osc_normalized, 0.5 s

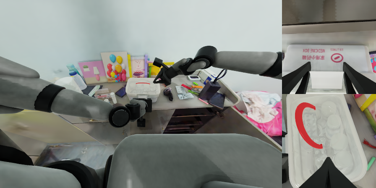R 457 -19 139, 22 67 -71, 96 -26 4, 0. L 363 61 55, 73 -4 -68, 5 100 0, 52. Base. Camera 67 61 439, 69 2 -72, 0 -100 -2

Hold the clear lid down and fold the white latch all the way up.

[-0.001, 0.002, 0.000, 0.000, 0.000, 0.000, 1.00, -0.081, 0.008, 0.187, 0.014, -0.006, -0.008, -0.07, 0.000, 0.000, 0.000]
